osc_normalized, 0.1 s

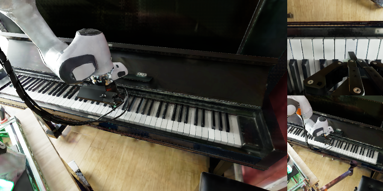R 419 -36 31, 2 -2 -100, -48 88 -2, 0. Camera 225 -464 549, 46 53 -71, 72 -70 -5

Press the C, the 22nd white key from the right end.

[-0.005, 0.001, -0.038, -0.001, 0.000, 0.006, 1.00]
